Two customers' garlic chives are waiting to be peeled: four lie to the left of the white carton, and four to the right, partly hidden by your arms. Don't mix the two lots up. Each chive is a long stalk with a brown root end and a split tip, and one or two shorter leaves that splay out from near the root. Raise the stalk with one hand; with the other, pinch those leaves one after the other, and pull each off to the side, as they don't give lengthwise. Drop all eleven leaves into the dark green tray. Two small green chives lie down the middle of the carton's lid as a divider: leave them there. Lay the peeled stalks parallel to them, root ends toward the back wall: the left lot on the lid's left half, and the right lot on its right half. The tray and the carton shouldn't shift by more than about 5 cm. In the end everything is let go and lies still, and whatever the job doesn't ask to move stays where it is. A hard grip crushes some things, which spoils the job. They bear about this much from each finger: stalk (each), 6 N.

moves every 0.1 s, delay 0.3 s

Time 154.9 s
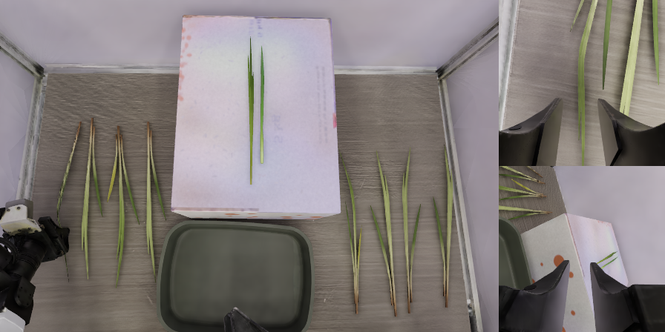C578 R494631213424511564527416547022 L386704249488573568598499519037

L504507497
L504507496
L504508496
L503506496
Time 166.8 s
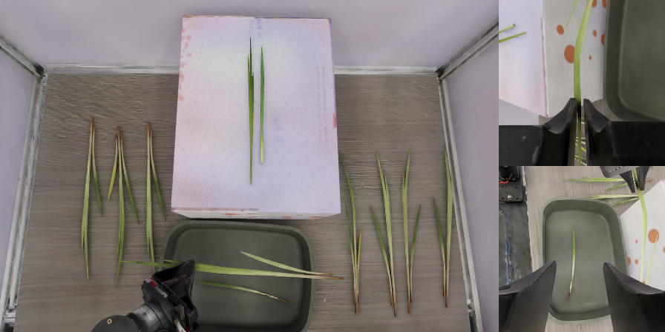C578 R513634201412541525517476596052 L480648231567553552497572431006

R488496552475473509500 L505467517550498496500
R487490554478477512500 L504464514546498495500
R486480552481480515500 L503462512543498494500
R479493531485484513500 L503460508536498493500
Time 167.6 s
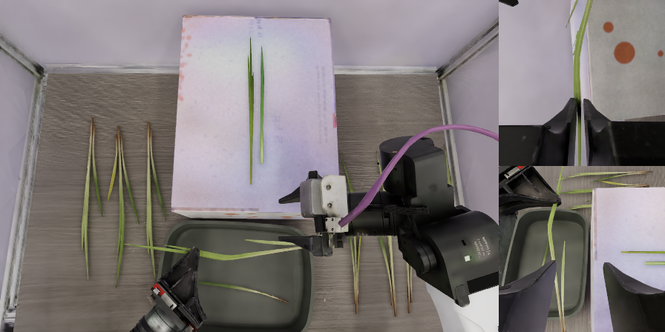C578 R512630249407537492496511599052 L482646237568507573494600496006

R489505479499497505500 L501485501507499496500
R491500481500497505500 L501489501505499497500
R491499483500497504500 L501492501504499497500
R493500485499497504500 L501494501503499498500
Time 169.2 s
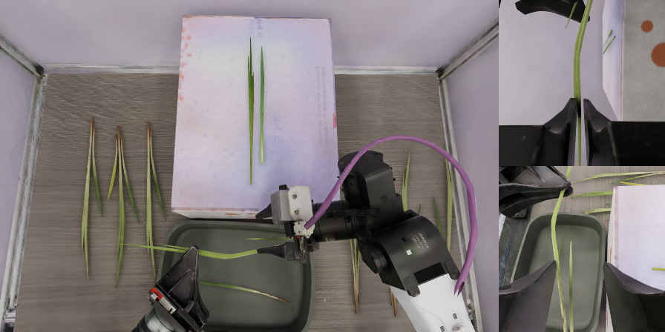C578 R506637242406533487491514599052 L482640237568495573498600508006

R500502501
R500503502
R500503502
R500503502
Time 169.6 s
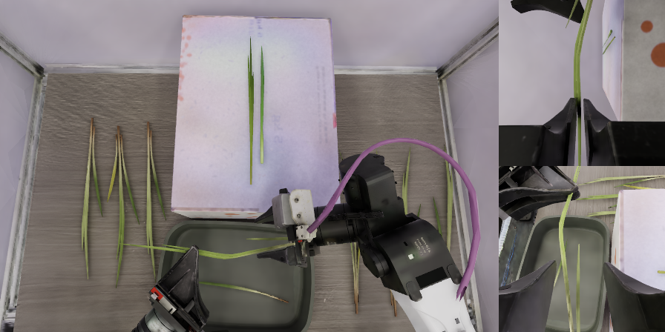C578 R505637241406531486490515598052 L482640237568495573498600508006

R500503502
R500503502
R500503501
R500503501
R500503501
R500503501
R500503501
R500502501
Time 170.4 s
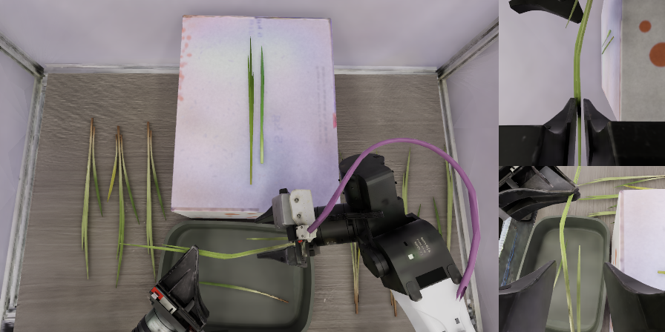C578 R505637241406531486490515598052 L482640237568496573498600507006

R500502501
hold
hold
hold
R500501500501500499460
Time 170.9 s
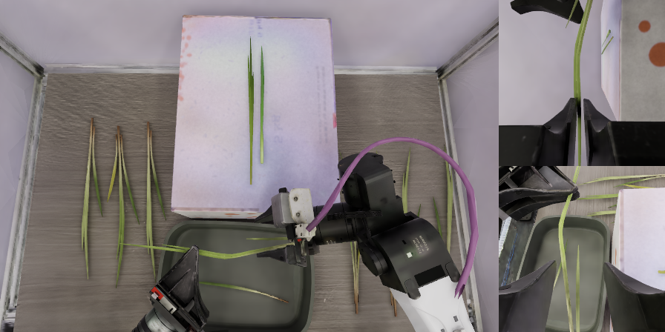C578 R505637241406531486490515598052 L482640237568496573498600507006

R499503500501500499460
R500503500500500499464
R500503500500500499492
R500502500
R500502500
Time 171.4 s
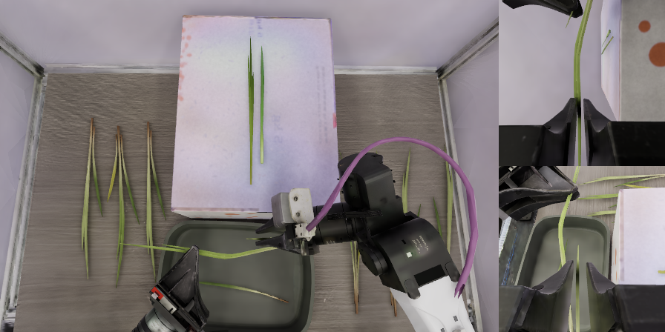C578 R505637241406531486490515598009 L482640237568496573498600507006

R500499504499502501500
R500495507498504503500
R515485515499504503500
R531475523500503503500 L500498500
R554479509501502503500 L500497500
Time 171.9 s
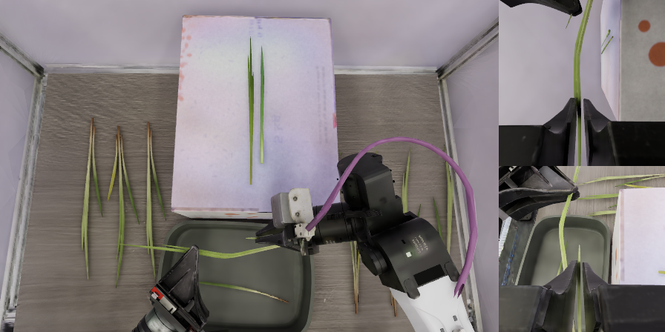C578 R505637241406531486491517598005 L482641238567497574497600507006

R573492491502502501500 L498497501
R568522460502500499500 L500495507496496495500
R552536445506498498500 L502493513492492491500
R526553442512498495500 L505490523484487485500
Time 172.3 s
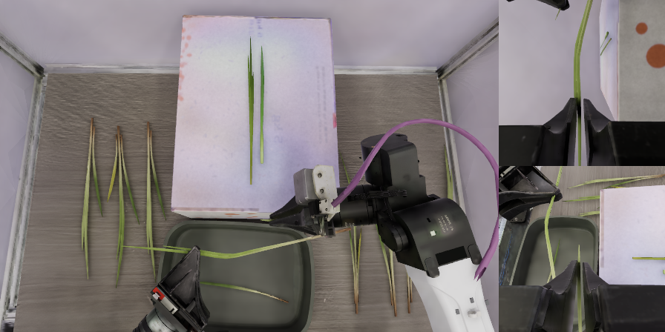C578 R518634249405530492497516599005 L483641237568497573497600507006

R507555449520499493500 L508488529478483479500
R491560463528502490500 L508489532473479476500
R481563479531504489500 L506495533470477475500
R465559493531507488500 L504502531468476476500
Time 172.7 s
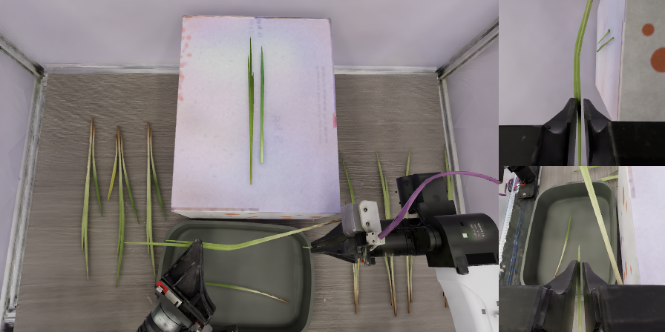C578 R530655228407535491498517598005 L486637244560498580510599495006

R453552506532510488500 L502507529466475477500
R437537516532513489500 L501511525465475478500
R428526523532517491500 L500515521464475480500
R423515529532520493500 L498519518464475480500
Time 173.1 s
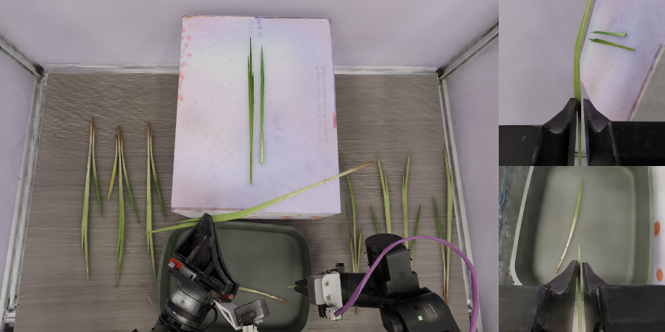C578 R522676215412548494493499600005 L489632253544507589533591477006

R421513531531522495500 L495523516463474481500
R430511530528523497500 L493526513464474479500
R436503530526522499500 L490526511465473478500
R445485533524519505500 L489527507467473476500
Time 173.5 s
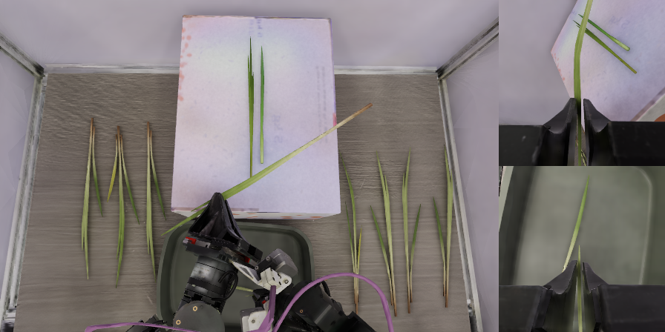C578 R500691210421562506489477597005 L494629261530525592559571462006

R450474533521516508500 L490525504469473475500
R467471529516513510500 L491525502471474473500
R478472524512511510500 L493524500472475472500
R486473520508509509500 L495523499474476470500
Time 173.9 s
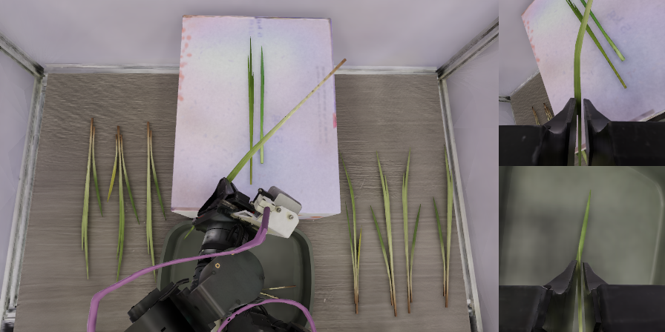C578 R484701211430567525495461592005 L494631268516546587585538465006

R487474516507507509500 L497522499475476468500
R487476513506505509500 L498521498478477466500
R486476512505505509500 L499520498480477465500
R487478511504504508500 L500522504482478465500
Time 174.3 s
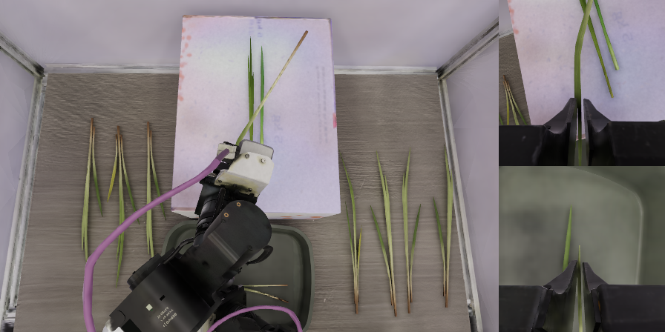C578 R483700214430565531499457590005 L494633271513557581597508479006

R490482508503503506500 L503523511483478464500
R495490504502501504500 L503533523483483473500
R499497501 L504540534484488480500
L506539534486493488500
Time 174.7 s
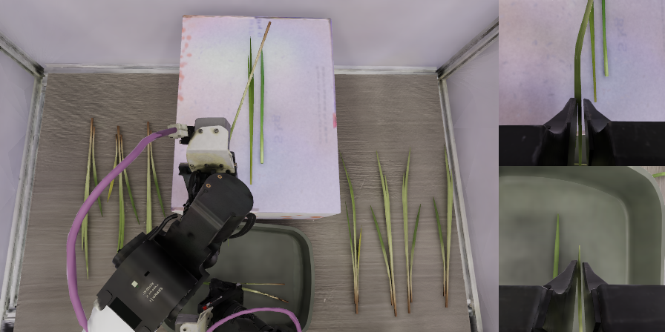C578 R480695217428559536505453588005 L493636273516564575596474502006

R502501498 L506531528489497492500
R503502498 L504513513494499495500
R503502498 L500502501496500497500
R503502498 L497500495496500499500
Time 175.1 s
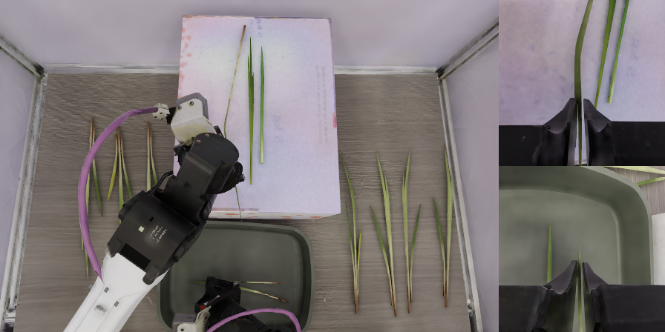C578 R479694217427557537507452588005 L495649286518571568590460518006

R503502498 L496502495497500500500
R502502498 L496503496497500500500
R502502498 L495505496496500501500
R503502498 L495505496496500501500
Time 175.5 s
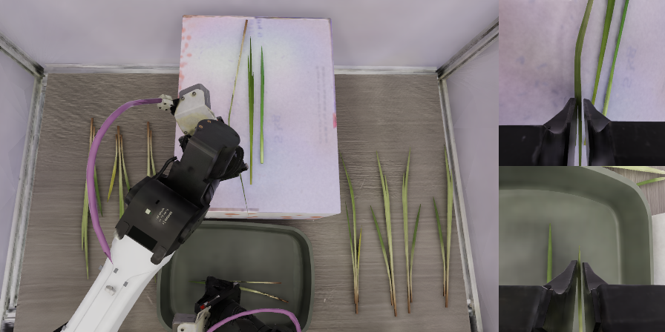C578 R479694217427557537507452588005 L495648286520571568589458517006

R503502499 L496504497
R502502499 L497503499
R501502500 L499503499
R501502500 L500504500
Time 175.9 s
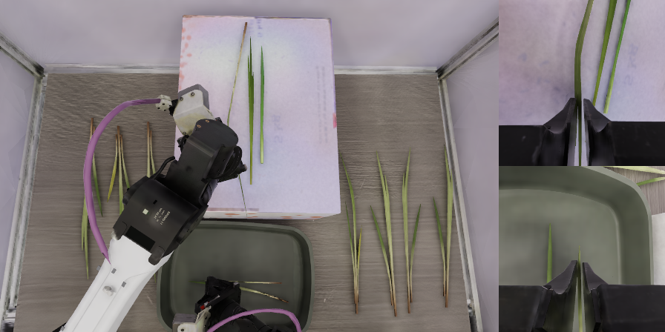C578 R479694217427557537507452588005 L495648285520572566589458518006

R501502500 L500503500
R501502500 L500502500
R501502500
R501502500
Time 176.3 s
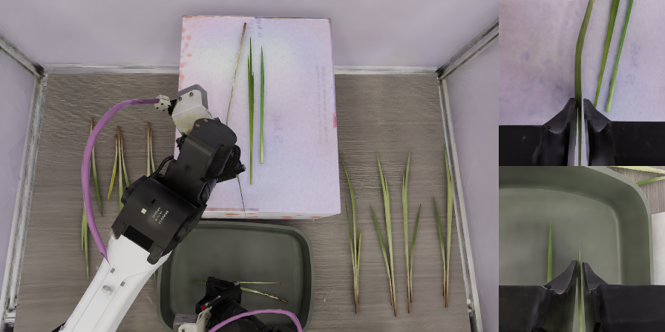C578 R479694217427557537507452588005 L494649285520573565589459519006

R501502500
R501502500
R501502500
hold
R501500500500500499517 L499497500502500500514
R501499500500500499517 L499495501502500500511
R501484500500500499514 L496482500506500501509
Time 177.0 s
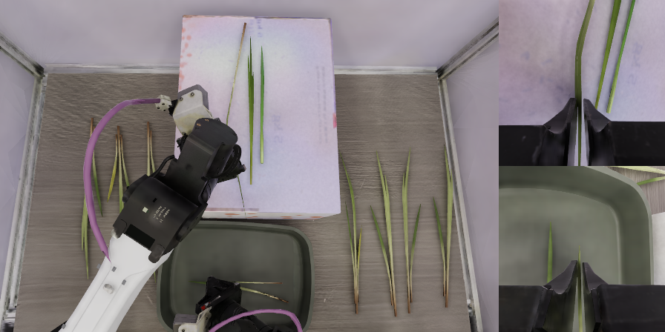C578 R479694217427557537507453588005 L494649285520573565589459519006

R500468500 L493470499509500501500
R503454499508498501500 L490456495513500502500
R503442499517496503500 L488443490517500502500
R509437496527493503500 L471445483515501505500
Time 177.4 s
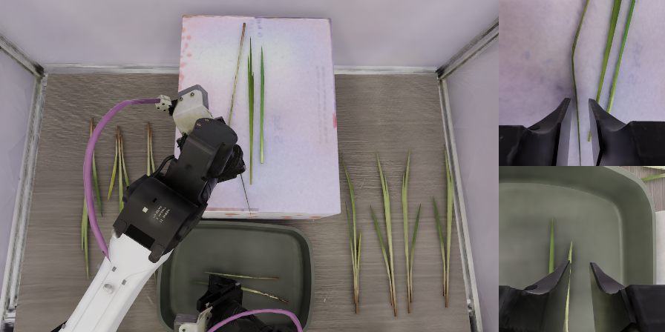C578 R481695216429561536505454588021 L494649285519573565589460519017

R515437495534491501500 L455452477512502508500
R522442495538491499500 L437467472507504512500
R524443498540492498500 L425480472504504516500
R521441499541492498500 L417495473502504518500
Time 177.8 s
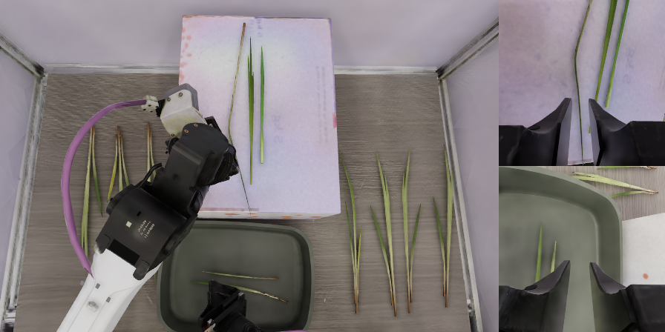C578 R483676214423549540501438578021 L489639281517568571590461516017

R519438499541492499500 L419504469501506518500
R516441499538493500500 L425517467500508516500
R515447499535493501500 L432522471502509513500
R511458499528495500500 L440532477504509510500
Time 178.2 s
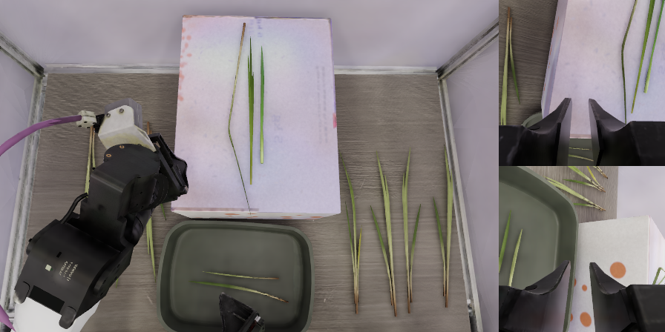C578 R491659211417532547492412546021 L460639271504572569595476518017

R507467499522496500500 L446539482505510509500
R502478500514498500500 L451544486506510507500
R499487500509499501500 L453545489508510506500
R498493501505500502500 L453544491509510506500
